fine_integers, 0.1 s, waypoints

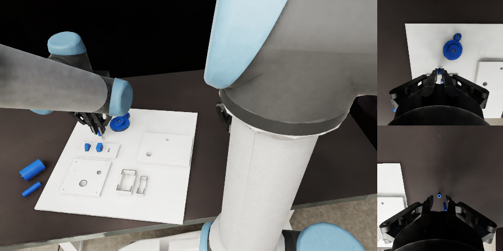R 431 -226 63, 0 1 -100, -27 -96 -1, 34. L 504 178 53, 1 -1 -100, -26 -97 0, 12. Camera -127 -14 708, 67 -8 -74, -15 -99 -2
43095,-22630,6257,-31078,4205,40,3443,50447,17788,5347,31093,-4118,133,1202

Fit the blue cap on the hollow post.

43095,-22610,6247,-31110,4143,-21,3486,50203,17841,4854,31106,-4070,130,0
